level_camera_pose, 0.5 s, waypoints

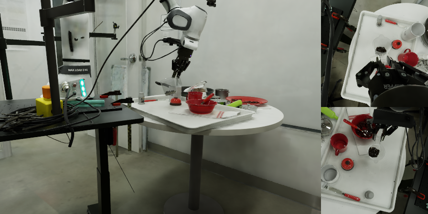R 85 104 1217, -29 93 23, 65 1 76, 26. Camera 295, 0 22 98, 100 -2 0
R521526554471593523565501576026

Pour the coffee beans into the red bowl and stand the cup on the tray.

R532521544495600506575500567000
